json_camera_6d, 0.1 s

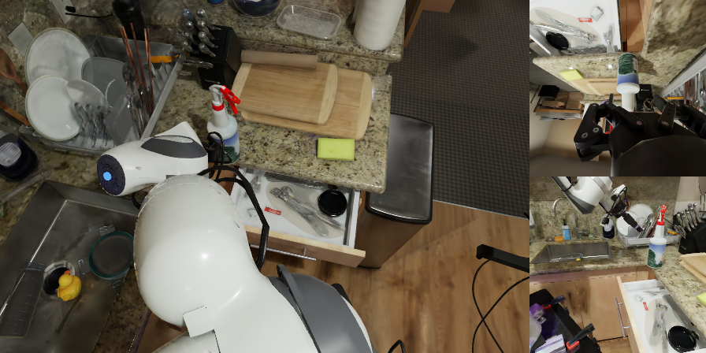R -157 -90 869, 28 -26 92, -94 -28 21, 88. Camera 1073, -1 -50 -87
{"arm": {"position": [-0.157, -0.090, 0.869], "rotation": [-0.200, 0.926, 0.320, -0.938, -0.275, 0.209], "gripper": 0.088}}

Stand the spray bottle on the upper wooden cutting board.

{"arm": {"position": [-0.150, -0.110, 0.888], "rotation": [-0.237, 0.885, 0.402, -0.919, -0.338, 0.202], "gripper": 0.088}}
